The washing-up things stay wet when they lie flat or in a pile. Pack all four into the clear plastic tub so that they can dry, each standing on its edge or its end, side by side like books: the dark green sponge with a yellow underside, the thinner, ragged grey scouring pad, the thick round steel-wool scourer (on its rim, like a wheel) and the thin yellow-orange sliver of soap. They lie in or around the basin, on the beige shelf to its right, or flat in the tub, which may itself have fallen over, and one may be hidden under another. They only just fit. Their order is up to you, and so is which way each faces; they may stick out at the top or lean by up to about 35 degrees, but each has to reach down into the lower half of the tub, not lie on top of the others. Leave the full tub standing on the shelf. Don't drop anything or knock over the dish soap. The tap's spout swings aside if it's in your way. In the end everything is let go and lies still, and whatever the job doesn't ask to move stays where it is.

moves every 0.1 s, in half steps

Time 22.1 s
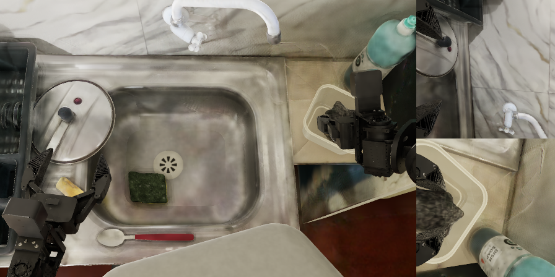C572 R587704335509581557598483509053e619645230 L447680308512530595599501488093e437650161

R502502500500500500460
R504504498500500500460
R504508492498500498462
R504512490496502498472
R500508494498500500487
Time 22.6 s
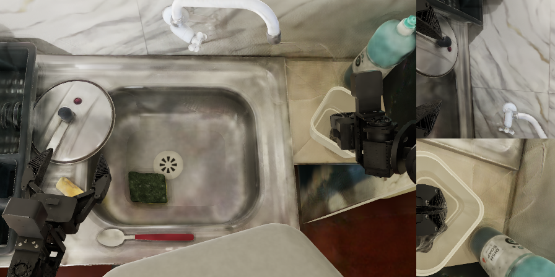C572 R588704334509582557598483509000e619644230 L447680308512530595599501488093e437650161

hold
hold
R500496502
R500496502
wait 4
R498472496500500500540
R498442492500500500540
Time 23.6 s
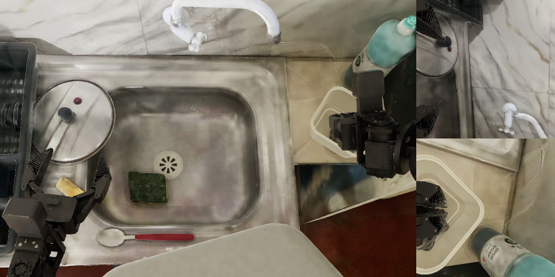C572 R587701333509582557598483509016e619644230 L447680308512530595599501488093e437650161

R500424496502500498540
R502426496502500498540
R500456498500500500540
R504484502500500500540
R502502500500500500531
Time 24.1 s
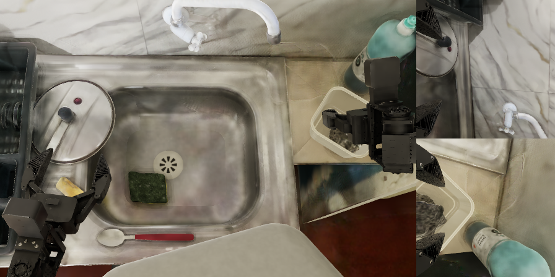C572 R587689333509581557598483509080e621641232 L447680308512530595599501488093e437650161

R502504500500500500518
R500502498500500500508
hold
hold
hold
hold
